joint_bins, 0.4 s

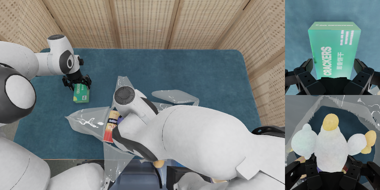R joints 33 8 13 -146 -6 154 42, 313 84 90, 1 0 -100, -58 -81 -1, 53. L joints 32 28 -14 -121 12 128 -46, 462 400 42, -33 -6 -94, 16 -99 0, 85. Camera 139 16 881, 35 2 -94, 8 -100 1

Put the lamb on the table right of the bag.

130 102 126 131 140 100 119 39 128 128 128 128 128 128 128 255
